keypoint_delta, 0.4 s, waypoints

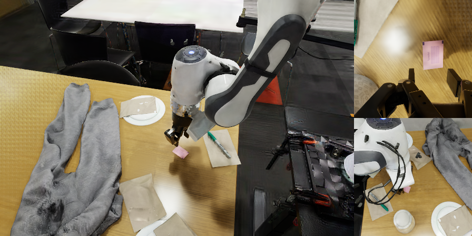R 12 586 453, -5 100 5, -71 0 -70, 50. Camera 646, 0 73 69, 100 1 0

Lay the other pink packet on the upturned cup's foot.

R500517496506500491515500482
